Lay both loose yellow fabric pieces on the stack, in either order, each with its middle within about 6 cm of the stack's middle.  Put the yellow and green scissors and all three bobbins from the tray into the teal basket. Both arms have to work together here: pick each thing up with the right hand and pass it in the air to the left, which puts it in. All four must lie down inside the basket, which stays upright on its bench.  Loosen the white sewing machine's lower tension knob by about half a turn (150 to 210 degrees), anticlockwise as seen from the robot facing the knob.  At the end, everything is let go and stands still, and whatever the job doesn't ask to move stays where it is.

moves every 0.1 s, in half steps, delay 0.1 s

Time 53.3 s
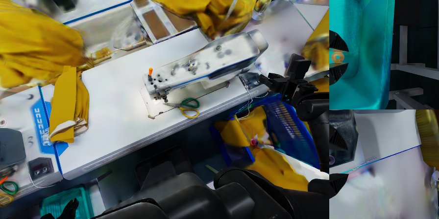C578 R638670331499570571599489512039e620601209 L359737150480587546592500540019e419615102

R522520496498494487500
R522520496497492489500
R512526495498496493500
R504530495
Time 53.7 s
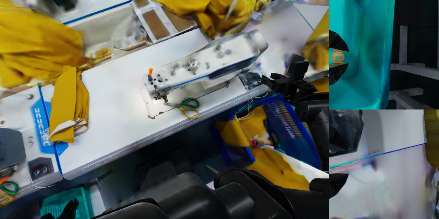C578 R643672331502570571597481516039e620601210 L359737150480587546592500540019e419615102

R499526496
R499522498
R498518499
R499518498
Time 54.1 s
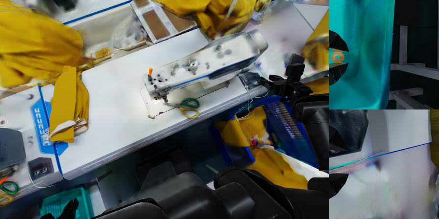C578 R643675331502570571597481515039e620602211 L359737150480587546592500540019e419615102

R499514498
R497510497
R491508495
R483508493
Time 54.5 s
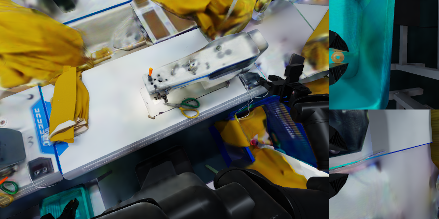C578 R643676331502570572597481515039e620602211 L359737150480587546592500540019e419615102

R480508492
R481508492
R483508493
R482508490
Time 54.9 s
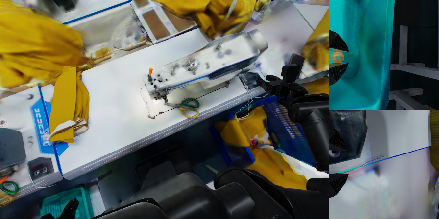C578 R639676331502570572597481516039e620602210 L359737150480587546592500540019e419615102

R482508490
R482508490
R490496491
R498484493
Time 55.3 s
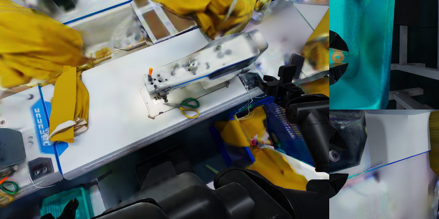C578 R635677330502570571597481516039e620602209 L359737150480587546592500540019e419615102

R494472498499506510523
R489472496499510523523
R490468497501512525518
R490468499501514523507
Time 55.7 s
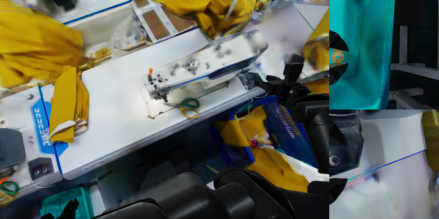C578 R634672329498571570599492511057e620602207 L359737150480587546592500540019e419615102

R494480500500508513500
R499492502
hold
hold
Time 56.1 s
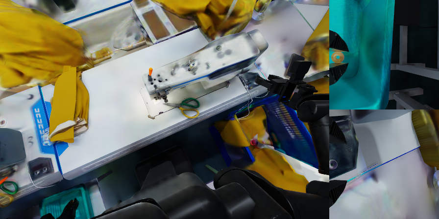C578 R633668329496571571600500506061e620602207 L359737150480587546592500540019e419615102

hold
R502508501492502500468 L500512500
R502516501483506501468 L500524500
R501508504487504500475 L502520501
R505508504488504498491 L502520501
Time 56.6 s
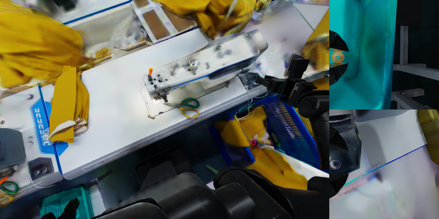C578 R633670329497575566600501504035e620601211 L358739150479587545592501540019e419617103

R506516500484508499500 L500524500
R503518505482508499500 L502526501
R504522501479506500500 L501524502
R502526499485504500500 L501520502
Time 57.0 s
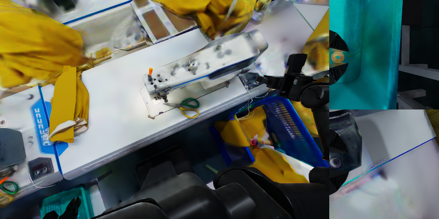C578 R634673329500584555600501499030e620599218 L358744150479587545592501540019e419621106

R502528499 L502518501
R500530494 L500514500
R499526496 L502512501
R499520498 L501508502
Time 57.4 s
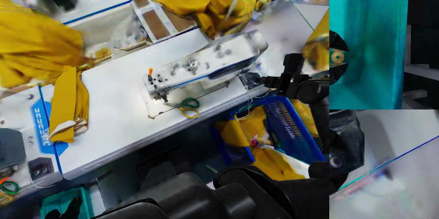C578 R634677330501585553600500497030e620599222 L358747149479587545592501540019e419624107

R499516496 L501508502
R499510498500498500470 L502504501500500500517
R501506498500500500470 L502502501501500498517
R501506496498500499479 L502500501501500498515
